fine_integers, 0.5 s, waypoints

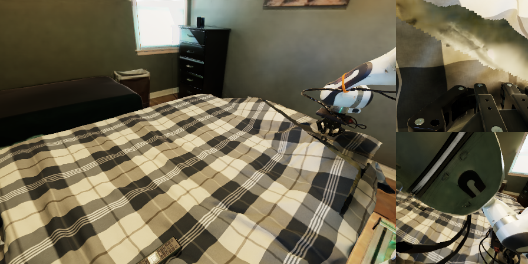R 414 -553 182, 2 0 -100, 100 1 2, 12. Camera 180 543 713, 65 -56 -52, -63 -78 5
41425,-55278,18191,22052,22194,163,1202

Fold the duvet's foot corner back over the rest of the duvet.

43849,-46348,24163,22230,22223,89,0
